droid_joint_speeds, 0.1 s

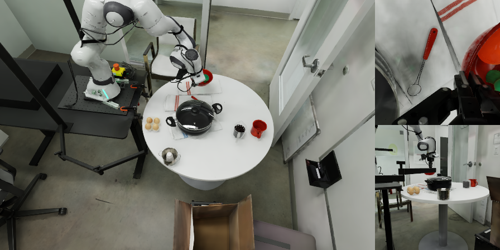R joints -11 29 18 -125 31 157 -8, 576 109 178, 9 36 -93, 27 89 37, 3. Camera 607 -929 1171, -5 57 -82, 99 10 1

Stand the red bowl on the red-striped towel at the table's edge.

[0.12, 0.28, 0.01, 0.18, -0.17, 0.02, -0.08, 1.00]
